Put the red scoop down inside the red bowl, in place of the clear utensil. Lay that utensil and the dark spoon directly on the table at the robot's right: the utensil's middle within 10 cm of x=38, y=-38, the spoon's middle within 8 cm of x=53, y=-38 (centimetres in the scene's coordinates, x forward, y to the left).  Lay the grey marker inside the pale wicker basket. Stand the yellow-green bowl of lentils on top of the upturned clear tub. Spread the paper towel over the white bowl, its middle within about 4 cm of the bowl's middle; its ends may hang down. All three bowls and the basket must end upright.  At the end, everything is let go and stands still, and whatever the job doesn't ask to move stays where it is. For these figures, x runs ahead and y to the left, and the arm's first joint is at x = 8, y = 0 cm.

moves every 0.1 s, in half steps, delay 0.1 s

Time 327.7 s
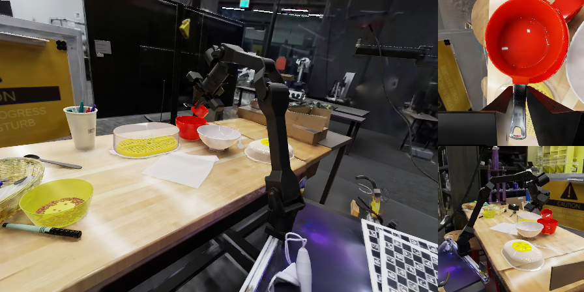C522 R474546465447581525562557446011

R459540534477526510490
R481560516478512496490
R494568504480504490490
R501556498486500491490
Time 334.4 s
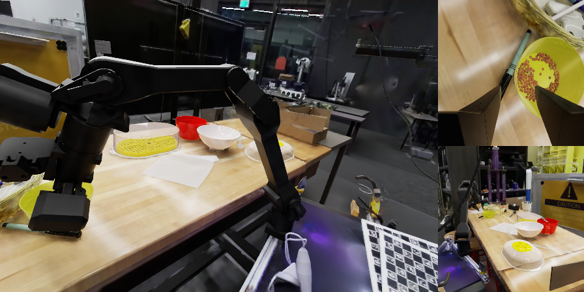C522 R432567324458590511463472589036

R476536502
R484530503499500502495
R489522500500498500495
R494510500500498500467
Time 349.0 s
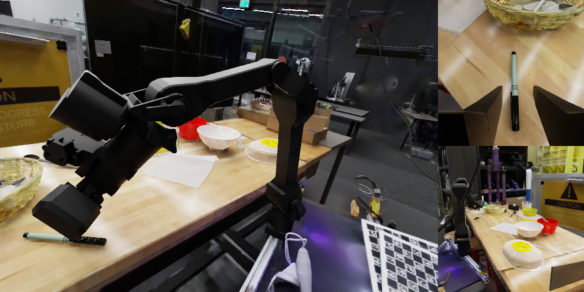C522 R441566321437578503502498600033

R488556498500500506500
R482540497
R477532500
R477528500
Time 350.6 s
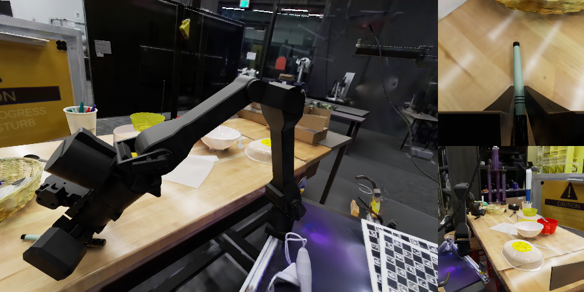C522 R435581320433575501501499600008

R501504503
R501504503
R501506503
R501482503
R502458501
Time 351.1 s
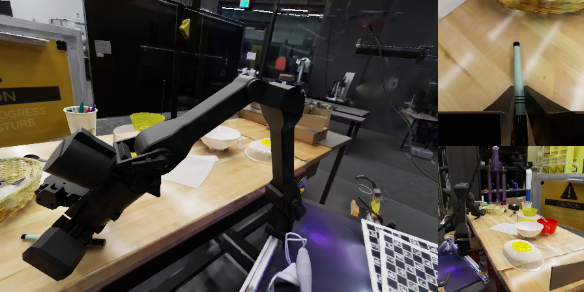C522 R435581320434575502501499600008

R499408502
R496372499
R458380510497494507493
R419404523496488511493
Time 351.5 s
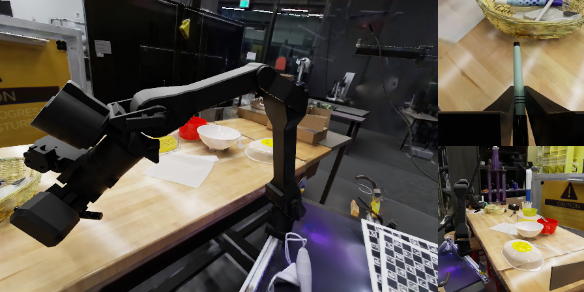C522 R433564321434575502502499600008

R384450535496484516493
R371478537496484518493
R362494538499480521493
R362492538502478522493
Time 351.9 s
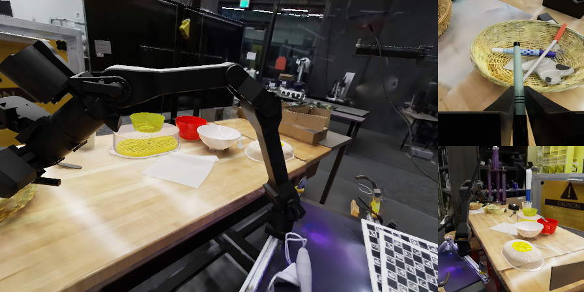C522 R410556328428569493492502600008

R384510531504480519493
R405532520501484513493
R445546505500492504493
R473546498
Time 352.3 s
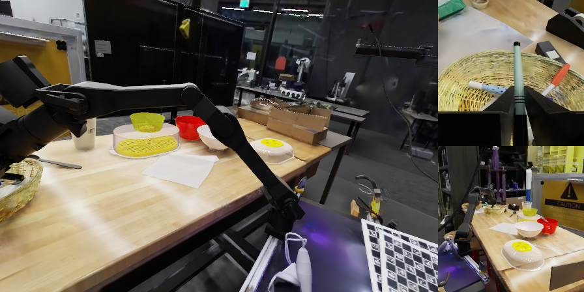C522 R388562333423561484480500598008

R489534494
R493524497
R497514497
hold
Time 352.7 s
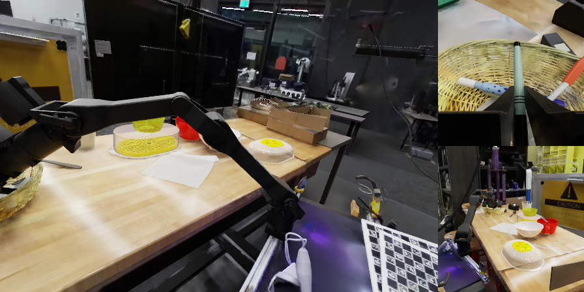C522 R386569333423562484479499598008

R501496498
R501496498
R499494497
R498494499
R501496498
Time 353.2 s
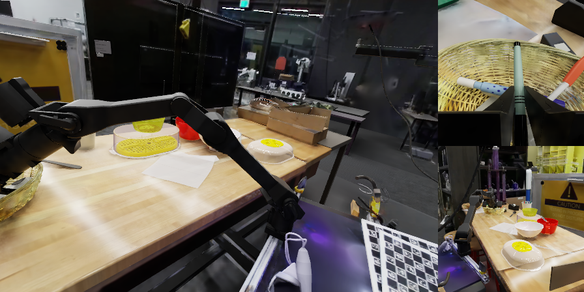C522 R385568333423561483479500598008

hold
hold
hold
hold
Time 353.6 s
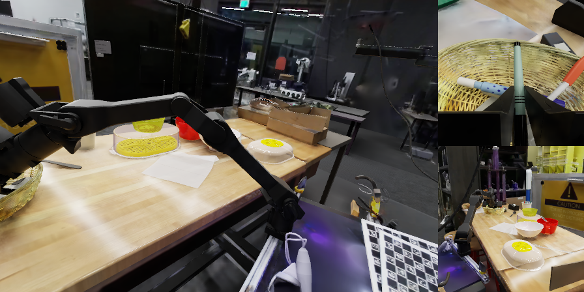C522 R385569333423561483479500598008

R501500498500500500517
R500498500500500500517
R500498500500500500515
hold
hold
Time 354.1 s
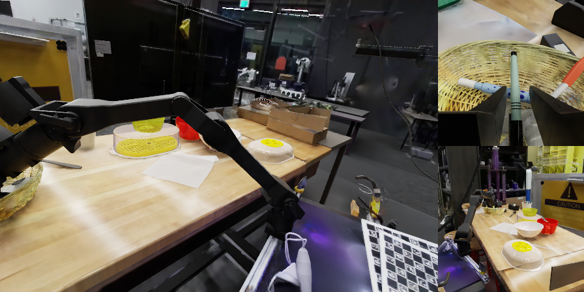C522 R385568333423561483479500598023

R499504502
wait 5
R514486503
R526474505
R547444518
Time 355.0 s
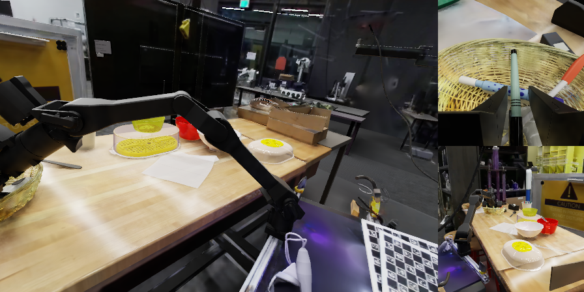C522 R387567333423562484479500598022

R560426527
R550448570500504500505
R537478606497506501505
R523510626497508501505
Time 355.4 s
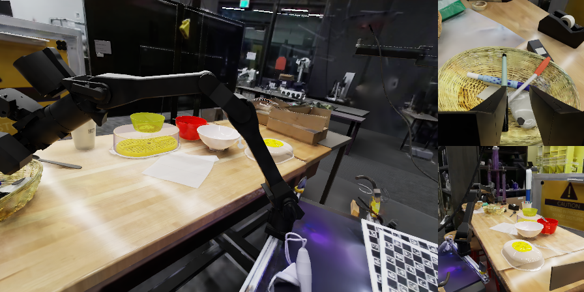C522 R396556343422561484481500598025

R518516627499508504500
R515516619499508504505
R515514619499506504500
R512512603499506502500
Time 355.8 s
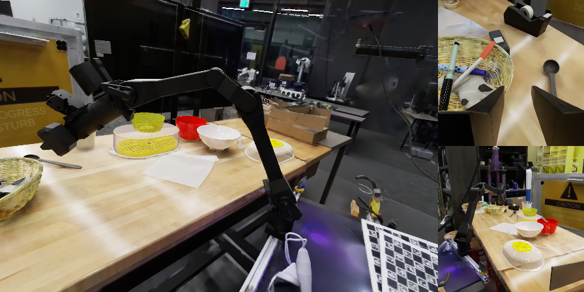C522 R400559368420559488487502599030

R511508583
R505506553499502502500
R505504538
R502504518
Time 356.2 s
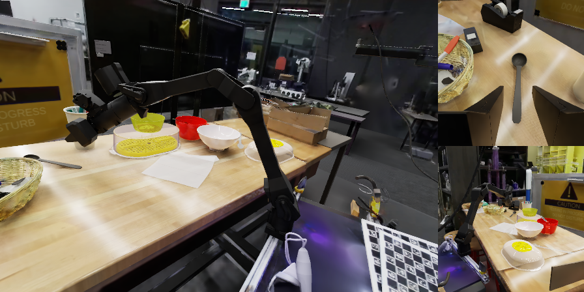C522 R402560384419558490490503599031

R500502504
hold
hold
hold
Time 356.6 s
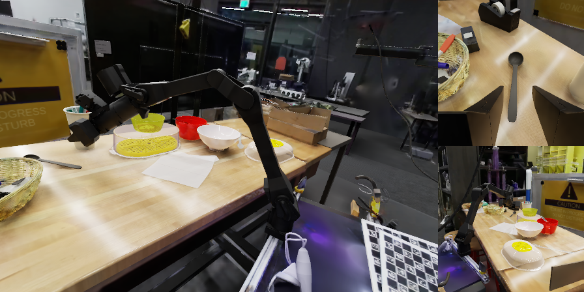C522 R402561385419558490490503599031

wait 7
R488520498
R477536498
R465558495499498502500
R459570495
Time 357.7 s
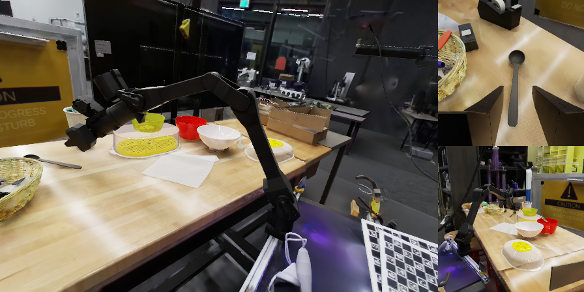C522 R399565384419558489489503599031

R459560495
R463546495
R467528498
R467524496
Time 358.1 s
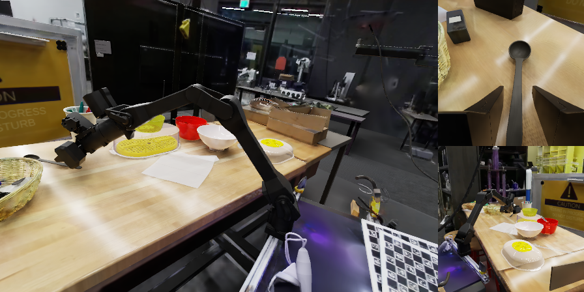C522 R392577383419558489488503599031

R477518498
R489510500
R496512500
R496508499
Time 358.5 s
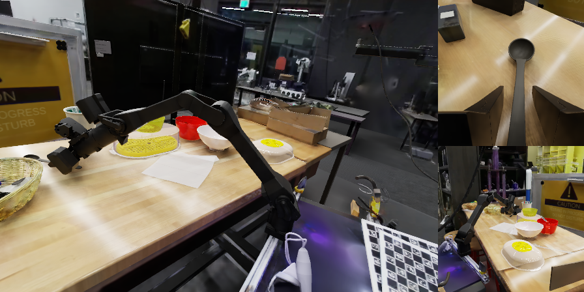C522 R388580382419558489488503599031

R497506501500500500470
R500502500500500500470
R500504500500500500484
R500506500501500498491
